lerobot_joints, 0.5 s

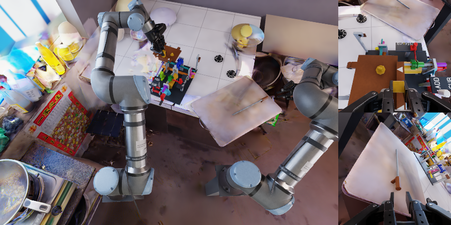R joints -132 -147 -53 -124 132 -206, 492 -694 77, 0 89 -45, 62 35 70, 27. L joints -92 -139 -35 -109 64 119, 741 34 234, -23 -43 -87, -88 48 0, 21. Camera -122 18 1068, 47 0 -89, -4 -100 -2
{"right_j1.pos": -131.9, "right_j2.pos": -146.8, "right_j3.pos": -52.8, "right_j4.pos": -123.8, "right_j5.pos": 131.5, "right_j6.pos": -205.7, "right_grip.pos": 30, "left_j1.pos": -91.9, "left_j2.pos": -139.1, "left_j3.pos": -35.3, "left_j4.pos": -109.5, "left_j5.pos": 64.3, "left_j6.pos": 119.3, "left_grip.pos": 24}

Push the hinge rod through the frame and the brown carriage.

{"right_j1.pos": -131.9, "right_j2.pos": -146.8, "right_j3.pos": -52.8, "right_j4.pos": -123.8, "right_j5.pos": 131.5, "right_j6.pos": -205.7, "right_grip.pos": 31, "left_j1.pos": -94.7, "left_j2.pos": -139.5, "left_j3.pos": -32.9, "left_j4.pos": -110.1, "left_j5.pos": 63.0, "left_j6.pos": 115.3, "left_grip.pos": 0}
